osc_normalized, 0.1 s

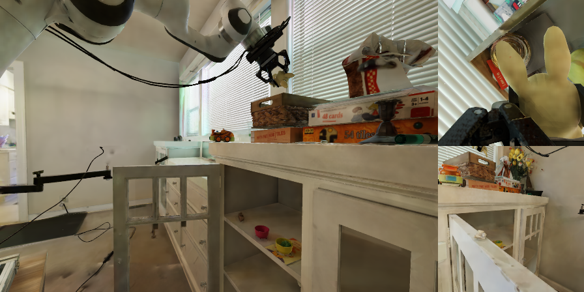R 864 -66 641, 71 -21 -67, -34 74 -58, 50. Camera 192 -462 394, 64 77 -3, 77 -64 0

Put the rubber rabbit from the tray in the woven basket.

[0.048, 0.004, -0.075, 0.000, -0.002, -0.005, 0.77]
